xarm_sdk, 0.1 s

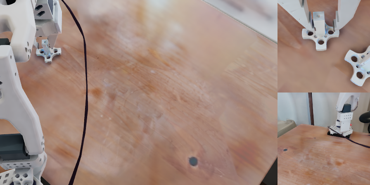R 176 171 27, 5 4 -100, -68 73 0, 21. Camera 8 -184 553, 35 29 -89, 64 -77 0
arm.set_servo_cartesian([175.7, 171.3, 26.8, -179.9, 3.5, -136.9])
arm.set_gripper_position(151)

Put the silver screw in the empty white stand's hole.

arm.set_servo_cartesian([176.7, 171.6, 29.2, -179.9, 3.5, -136.9])
arm.set_gripper_position(155)
